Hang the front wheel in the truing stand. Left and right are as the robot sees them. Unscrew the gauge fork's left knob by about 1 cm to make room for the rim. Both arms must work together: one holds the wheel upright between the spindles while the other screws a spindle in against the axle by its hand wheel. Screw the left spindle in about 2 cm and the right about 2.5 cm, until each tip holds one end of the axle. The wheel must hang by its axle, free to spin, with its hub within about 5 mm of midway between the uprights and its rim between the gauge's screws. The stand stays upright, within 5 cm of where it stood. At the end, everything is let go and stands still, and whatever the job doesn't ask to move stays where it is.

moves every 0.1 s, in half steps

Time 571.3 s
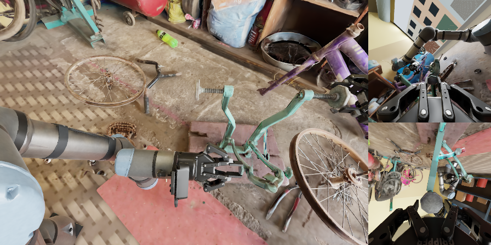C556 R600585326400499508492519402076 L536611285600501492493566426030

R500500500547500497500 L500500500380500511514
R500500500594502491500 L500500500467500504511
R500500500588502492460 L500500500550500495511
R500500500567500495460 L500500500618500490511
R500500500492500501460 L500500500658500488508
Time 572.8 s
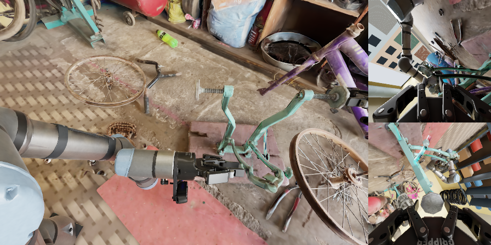C556 R600586326400499508493451413076 L536611285600500492505571570040

R499498498660500487500 L500498500746502480500
R499498498679500485500 L502500499753502479500
R499498498687502484500 L502500499759502478500
R500500500646502489460 L502500499765502478500
R500500500602500493460 L502500499772502477500
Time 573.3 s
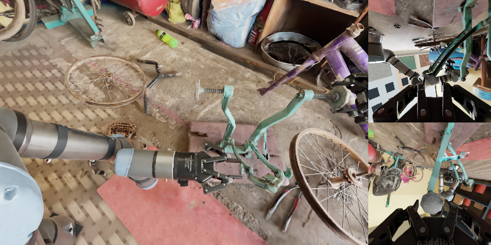C556 R600586326400500508492536407076 L536612285600500492508479598040

R500500500515500500460 L502500499778502477500
R500500500437500506490 L502500499784502476500
R500500500378500510460 L500500500791502476500
R500500500340500513460 L500500500797502475500
R500500500323500514460 L500500500803502474500
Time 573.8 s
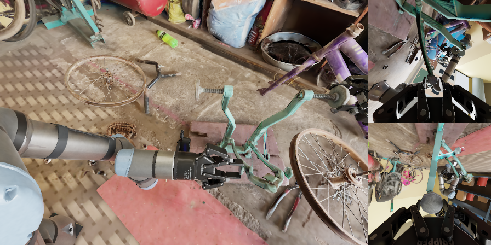C556 R600586326400499508492517402066 L536611285600500491505414552040

R500500500313500516490 L500500500809502474500
R500500500354500511514 L500502500816502473500
R500500500397500508510 L500502500822502473500
R499500498483500501510 L502502499829502474500
R499500498561500495510 L500502500835502472500
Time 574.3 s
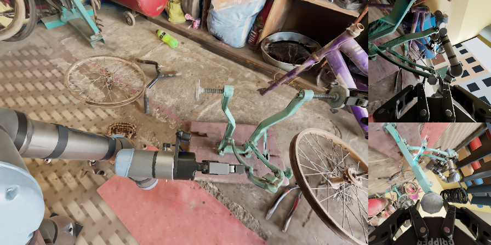C556 R600586326400499508493450414073 L536611285600501491497410456040

R499498498622500490506 L500502500841502471500
R499498498660500487500 L500502500847502470500
R500498500630500489500 L500502500806502475500
R500500500594500491500 L500502500764502479500
R500500500557500495500 L500502500723500481500
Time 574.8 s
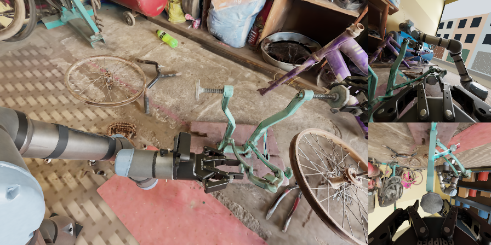C556 R600586326400500508492509401076 L536611285600501492492479402040

R500500500530500498500 L500502500682500486500
R500500500515500500500 L500502500593500492469
R499500498506500499500 L501502502503500501469
L500502500418500507469
L500500500360500513490
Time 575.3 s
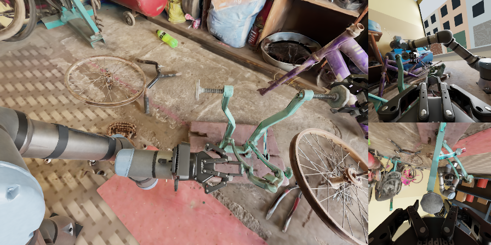C556 R600586326400499508492519402076 L536611285600501492492513401028

L500500500327500514482
L500500500311500517482
L500500500302498517482
L500500500294498518490
L499500498286498519490
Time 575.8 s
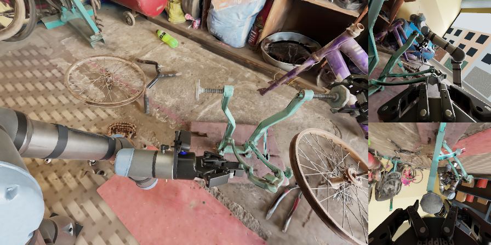C556 R600586326400500508492519402076 L536611286600501491494434425028

L499500498279498518490
L499500498271498520490
L499500498262498519490
L499500498254498520490
L499500498247498521490
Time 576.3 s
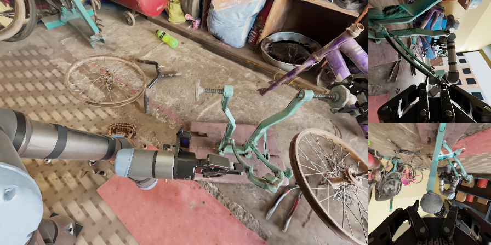C556 R600586326400500508492519402076 L536612286600501491501400501028

L499500498238498521490
L499498498230498522490
L499498498221498521490
L499498498213498523490
L499498498205498524490
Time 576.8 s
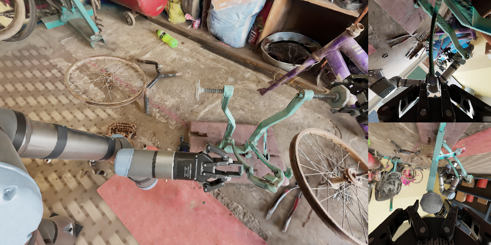C556 R600585326400500508492519402076 L536612285600501492507436577028

L499498498196498524490
L499498498188498525490
L499498498180498526490
L499498498171498526490
L500498500163498527490
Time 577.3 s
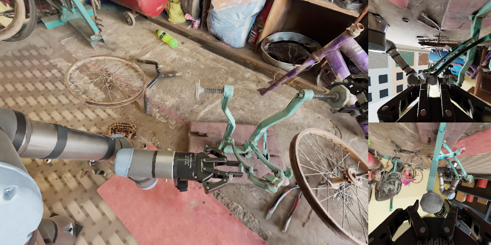C556 R600586326400500508492519402076 L536612285600501492508517598028

L500498500155498529490
L500498500146498528490
L500498500139498529490
L500498500131498530490
L500498500122498530490
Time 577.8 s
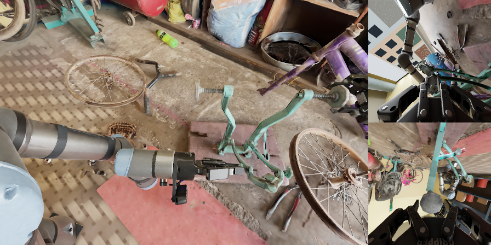C556 R600586326400500508492519402076 L536611285600501492504586551028

L500498500114498531490
L500498500106498533490
L500500500098498534490
L500500500136498530490
L500500500175498526490
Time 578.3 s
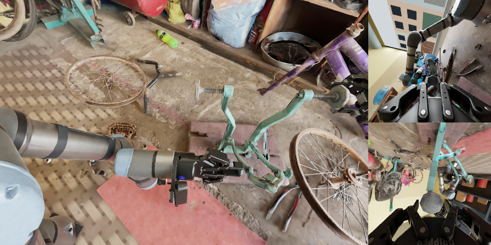C556 R600586326400500508492519402076 L536611285600501492497594467028

L500500500216498524490
L500500500255498520490
L500500500294498518490
R500500500547500497500 L500500500382500510514
R500500500593500492500 L500500500470500502512
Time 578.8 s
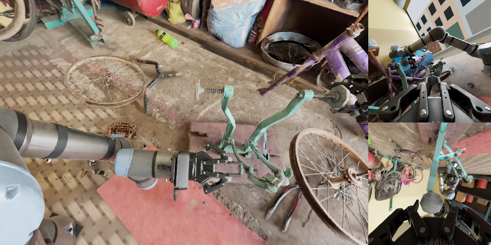C556 R600586326400500508492524403076 L536611285600501492492542409028

R500500500588500492460 L502500499555500496512
R500500500567500495460 L502500499620500491512
R500500500492500501460 L502502499660500487508
R500498500424500507490 L502502499679502485500
R500498500370500511460 L500500500690502485500
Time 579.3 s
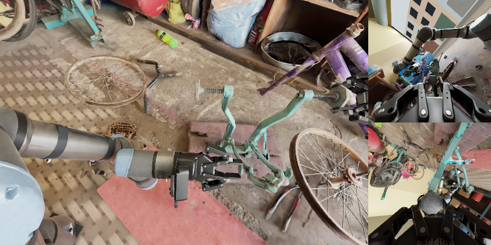C556 R600586326400500508492539408062 L536611285600501492495583445040

R500498500336498515460 L500500500696502484500
R500500500319498516460 L500500500702502484500
R500500500311498517490 L501500502709502483500
R500500500355498513515 L501500502715502482500
R500500500399500509515 L501498502721502482500
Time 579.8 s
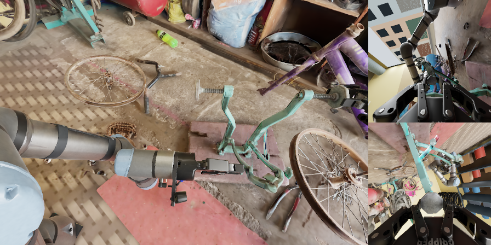C556 R600585326400499508493458409062 L536612285600501492502595532040

R500500500487500501515 L501498502728502481500
R500500500563500494515 L501498502734502481500
R500500500624500489511 L501498502742502479500
R500498500660500487500 L500498500748502479500
R499498498679502485500 L500498500755502478500
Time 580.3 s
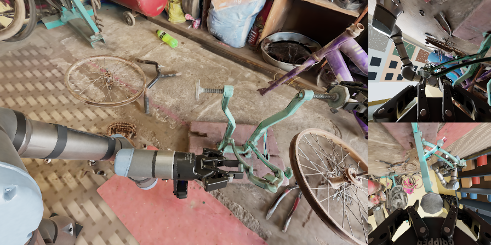C556 R600586326400499508492487401076 L536612285600501492507534594040

R500498500687502484500 L500498500761502478500
R500500500645502487460 L500498500767502477500
R500500500603502490460 L500498500773502476500
R500500500516500497460 L500498500778502477500
R499496498439500505490 L500500500784502476500
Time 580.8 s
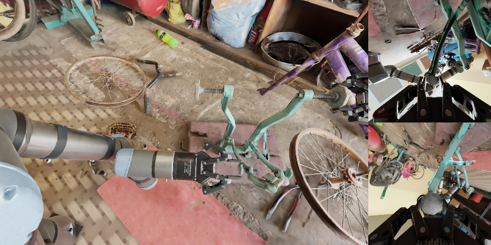C556 R600586326400499508493547412065 L536612285600500492508454589040

R499496498378500510460 L502500499791502476500
R499496498340500513460 L502500499797502475500
R499496498323500514460 L502500499803502474500
R499496498313500516490 L502500499809502474500
R500496500355500513514 L502502499817502475500
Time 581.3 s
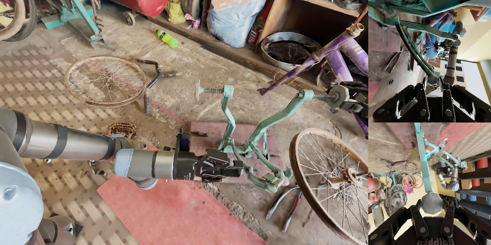C556 R599586326400499508492474404065 L536611285600500491501400509040

R500496500397500510511 L502502499823502475500
R500496500484500503511 L502502499829502474500
R500496500561500495511 L500502500835502473500
R500498500622500490507 L500502500842502473500
R500500500660500487500 L500502500848502472500
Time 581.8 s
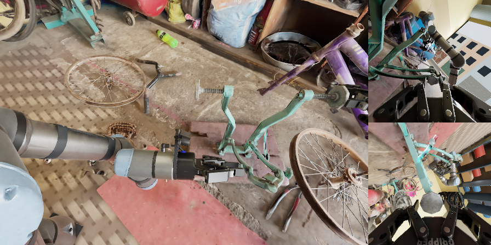C556 R599585326400499508492470405076 L536611285600501492494431428040

R500500500632500488500 L500502500808502475500
R500500500594500491500 L500502500765502478500
R500500500557500495500 L500502500723502481500
R500500500530500498500 L500502500683502485500
R499498498514500498500 L500502500593500492470
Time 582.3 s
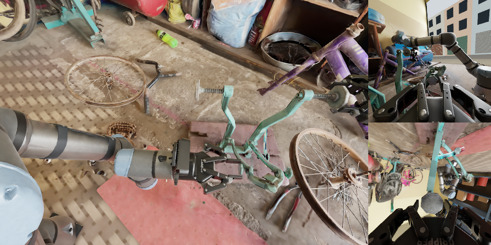C556 R599586326400499508492517402076 L536611285600501492492514401040

R501498497506500499500 L500502500504500500470
L500502500420500507470
L500502500361500513490
L500502500327500514481
L500502500311500517481
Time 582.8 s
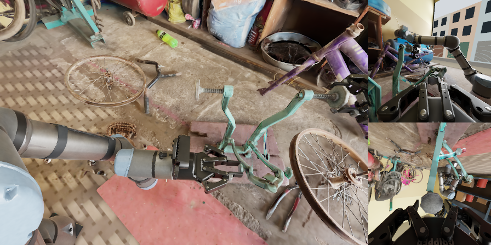C556 R599586326400499508492519402076 L536611286600501492492481402029

L500502500302500517481
L499502498294500518490
L499502498285500518490
L501502497277500519490
L501500497269500520490
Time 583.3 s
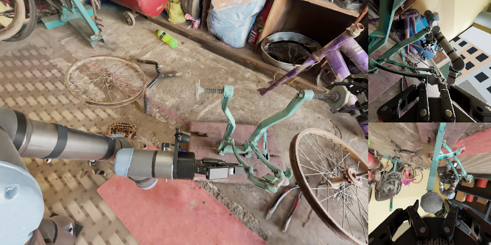C556 R600585326400499508492519402076 L536611286600501491497413451029

L501500497262500519490
L501500497254500520490
L501500497245498522490
L499500498236498521490
L499500498228498523490
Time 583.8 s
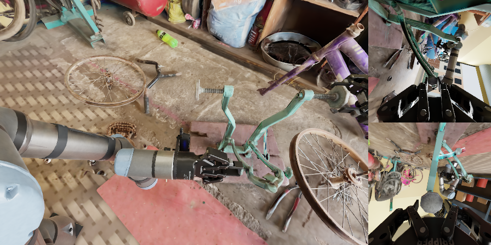C556 R600585326400499508492519402076 L536612286600501491504406535029

L499498498220498524490
L499498498211498524490
L499498498203498525490
L499498498197498526490
L499498498188498525490
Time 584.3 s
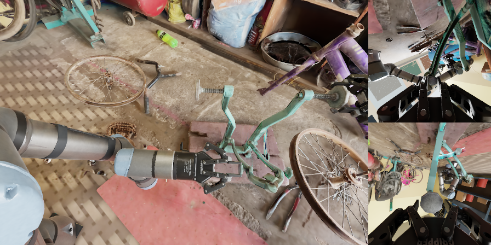C556 R600585326400499508492519402076 L536612285600500492508466594029

L499498498180498526490
L499498498171498526490
L500498500163498527490
L500498500155498529490
L500498500146498530490
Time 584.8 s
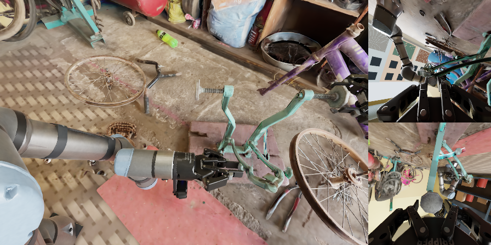C556 R600585326400499508492519402076 L536612285600500492507542590029

L500498500138498530490
L500498500131498530490
L500498500123498532490
L500498500114498531490
L501498502106498533490
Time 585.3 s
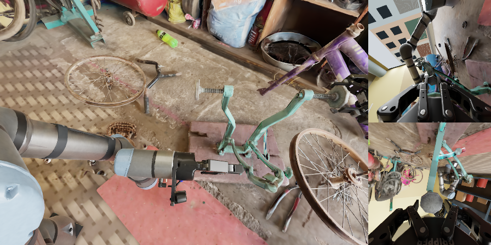C556 R600585326400499508492519402076 L535611285600500492501598518029

L501500502096498535490
L501500502136498530490
L501500502176498528490
L501500502216498524490
L501500502254498522490
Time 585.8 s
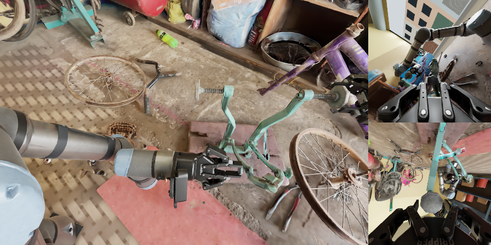C556 R600585326400499508492519402076 L535611285600501492494578437029

L501500502294498518490
R498500501547500497500 L501502502382500510514
R498500501593500492500 L501502502469500503511
R500500500588500492460 L501502502553500496511
R500500500567500495460 L500502500620500491511
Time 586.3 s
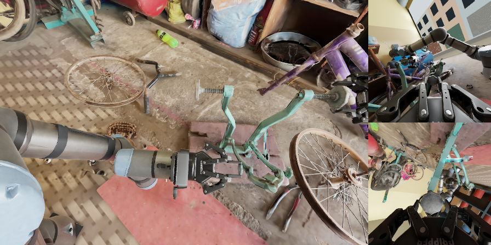C556 R599586326400500508493543410076 L535611285600501492492547412037

R500500500492500501460 L500502500660500487507
R499500498424500507490 L500502500679500485500
R500500500370500511460 L500500500690500485500
R500500500335500513460 L500500500696502484500
R500500500319500516460 L500500500702502484500
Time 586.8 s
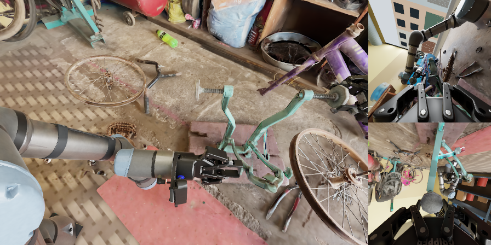C556 R599585326400499508492509401066 L535611285600501492498598478040

R500500500310500515490 L500500500709502483500
R500500500352500512514 L500500500715502482500
R499500498395500509511 L500500500721502482500
R499500498481500502511 L501500502728502481500
R499500498561500495511 L501500502734502481500
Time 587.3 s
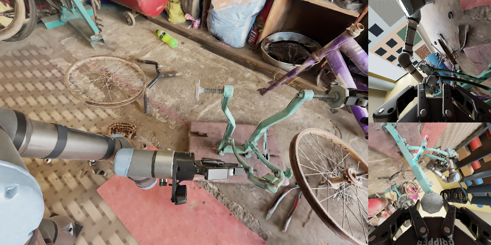C556 R599585326400499508493450414073 L535612285600500492505577563040

R499498498622500490506 L501500502740502480500
R499498498660500487500 L500500500746502480500
R500500500679500485500 L500498500753502479500
R500500500687500484500 L500498500759502478500
R500500500645500487460 L500498500765502478500
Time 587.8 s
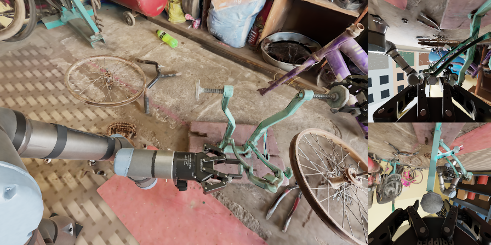C556 R599586326400499508492521403076 L535612285600500492508498600040

R500500500601500491460 L502500499772502477500
R499500498514500498460 L502500499778502477500
R499500498437500506490 L502500499784502476500
R499498498378500510460 L502500499791502476500
R499498498340500513460 L502500499797502475500
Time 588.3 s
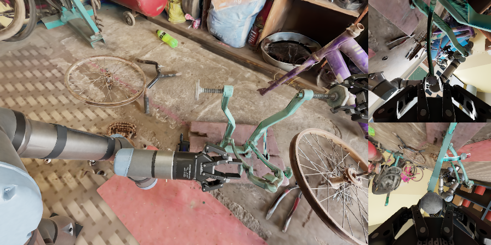C556 R599586326400500508492525403062 L536612285600500491506420559040

R499498498321500515460 L500500500803502474500
R499498498313500516490 L500500500809502474500
R499498498355500513515 L500502500816502473500
R499498498397500510515 L500502500822502473500
R499498498484500503515 L500502500828502472500
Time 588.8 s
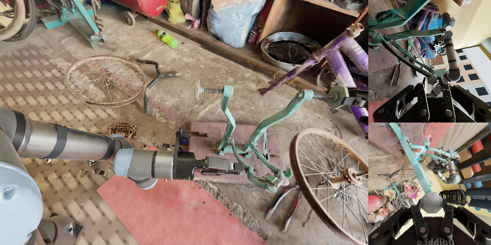C556 R599585326400499508493451413064 L536611285600501491498404473040

R499498498561500495515 L500502500835502472500
R500500500622500490510 L500502500842502473500
R500500500660500487500 L500502500848502472500
R500500500632500488500 L500502500806502475500
R500500500594500491500 L500502500765502478500
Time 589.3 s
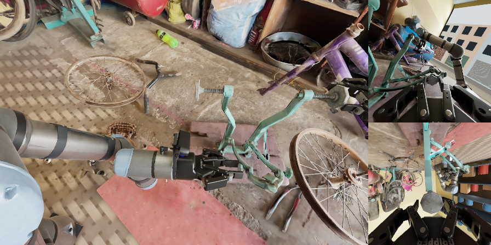C556 R599585326400499508492500400076 L536611285600501491492462408040

R499500498557500495500 L500502500723502481500
R499500498530500498500 L500502500682500486500
R499500498514500498500 L500502500641500488500
R499498498506500499500 L500502500550500495470
L500502500464500503470
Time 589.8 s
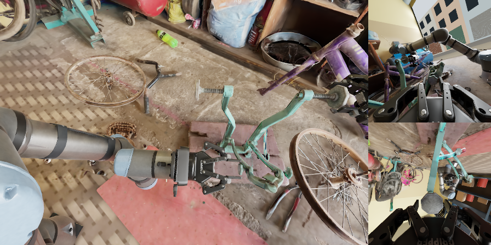C556 R599586326400499508492519402076 L535611285600501492492534406040

R499496498 L500502500390500509470
L500502500343500514490
L500502500319500516480
L500502500307500517480
L500502500298500518480
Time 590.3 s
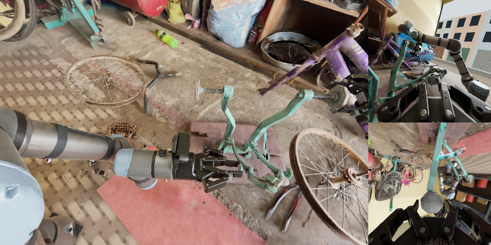C556 R599585326400499508492519402076 L535611286600501492492466406030

L500502500290500518490
L501502497281500519490
L501502497275500520490
L501502497266500519490
L501502497258500521490
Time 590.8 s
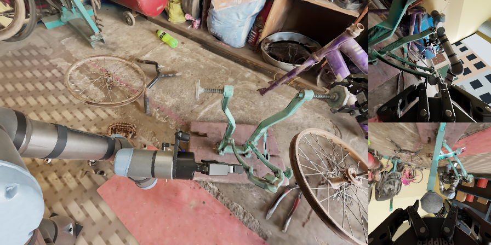C556 R599585326400499508492519402076 L535611286600501491498406465030

L501500497250500522490
L501500497241500522490
L499500498233500523490
L498500496224500522490
L498498496218498523490
